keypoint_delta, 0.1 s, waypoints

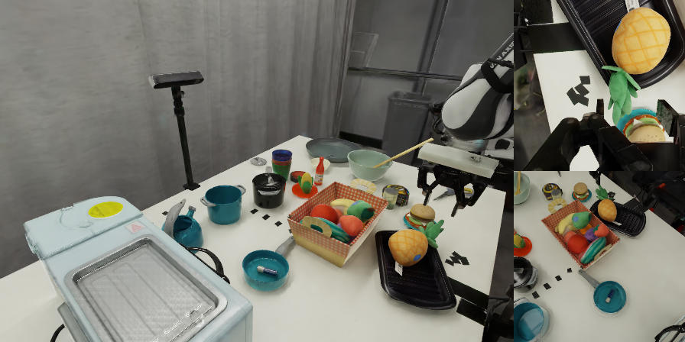R 468 416 613, -2 100 -1, -70 -1 72, 60. Camera 563, 0 46 89, 100 -1 0

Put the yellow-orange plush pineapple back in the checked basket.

R503565504506499502505501501
